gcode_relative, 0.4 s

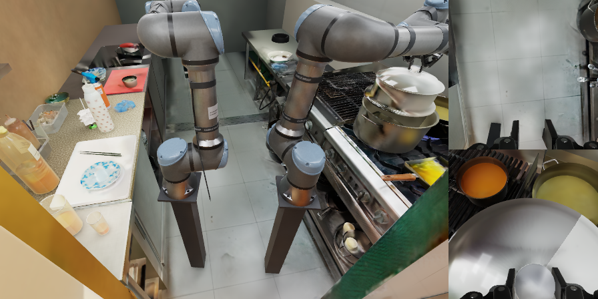R 435 -762 365, 29 -38 -88, -76 -65 3, 41. L 591 217 310, 2 -11 -99, 18 -98 11, 29. Camera -593 0 800, 72 7 -69, 7 -100 -2

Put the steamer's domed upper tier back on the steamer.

T1 G91 G1 X-1.1 Y-0.1 Z0.2 A0.2 B0.0 C-0.3 S0.5
T2 G91 G1 X0.0 Y0.0 Z0.0 A0.0 B0.0 C0.0 S29.9
